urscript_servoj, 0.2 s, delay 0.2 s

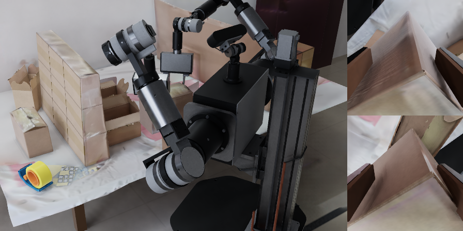R joints 37 72 -7 -109 -50 -74 -24, 407 -187 291, -7 18 -98, -94 -33 1, 57. L joints 132 -102 27 81 -148 -59 1, 406 10 292, 6 -19 -98, 94 33 -1, 57. Torso joints 237. Base. Head -22 47. Camera -429 1372 1191, 41 -76 -51, -88 -48 0
servoj([0.6493, 1.2607, -0.1263, -1.8937, -0.8739, -1.2890, -0.4125]) # right
rq_move(59) # right
servoj([2.2985, -1.7889, 0.4749, 1.4062, -2.5745, -1.0379, 0.0115]) # left
rq_move(58) # left
set_torso([0.237])
set_base([0.000, 0.000, 0.0000])
set_head([-0.3884, 0.8180])

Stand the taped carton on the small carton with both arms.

servoj([0.6420, 1.0706, -0.1381, -1.9493, -0.8432, -1.4009, -0.7715]) # right
rq_move(63) # right
servoj([2.2396, -2.0057, 0.3815, 1.2544, -2.5748, -1.0827, -0.3766]) # left
rq_move(63) # left
set_base([0.000, 0.000, -0.0003])
